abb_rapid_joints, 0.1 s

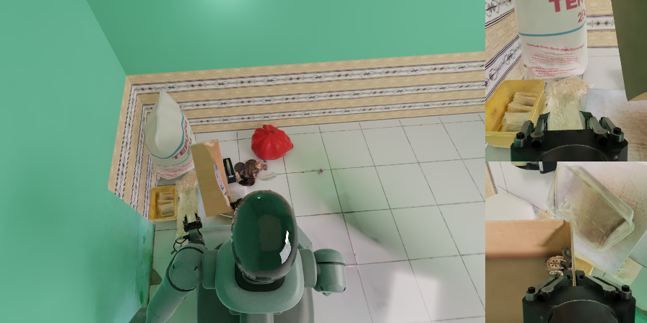R joints -58 75 -9 109 132 6 53, 353 148 283, 31 72 -62, -77 -19 -60, 4. L joints 104 -60 -20 -115 -32 2 -41, 313 350 221, 78 33 -53, 34 -94 -9, 44. Camera -90 34 1624, 46 3 -89, 4 -100 -1
T_ROB_R: MoveAbsJ [-58.5,75.4,-8.8,109.5,131.7,5.7,52.7], vmax, fine, tool0;
T_ROB_R: g_MoveTo 3.5;
T_ROB_L: MoveAbsJ [104.3,-59.8,-19.5,-115.2,-32.3,2.2,-41.3], vmax, fine, tool0;
T_ROB_L: g_MoveTo 44.4;

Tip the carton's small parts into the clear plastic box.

T_ROB_R: MoveAbsJ [-57.7,75.6,-10.7,108.6,133.1,7.2,51.5], vmax, fine, tool0;
T_ROB_R: g_MoveTo 0.0;
T_ROB_L: g_MoveTo 45.4;
